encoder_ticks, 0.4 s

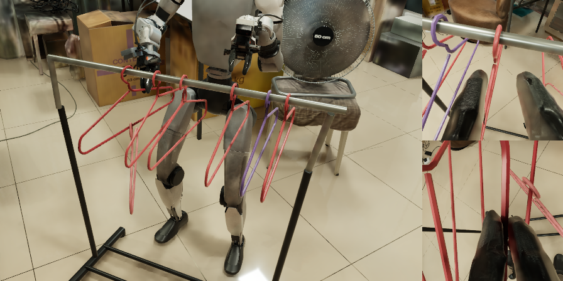R joints -15 -29 12 -13 92 45 -44, 327 -99 836, 67 31 -67, -2 -90 -44, 6. L joints -9 17 2 -55 -83 70 88, 282 161 938, 89 23 -40, 27 -96 5, 26. Camera 1146 467 1317, -77 -33 -55, -42 91 5
1879,1723,2189,1902,3094,2560,1543,6,1941,2236,2074,1419,1108,2849,3049,26

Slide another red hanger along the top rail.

1881,1735,2200,1899,3073,2554,1550,0,1941,2238,2073,1419,1108,2847,3049,27
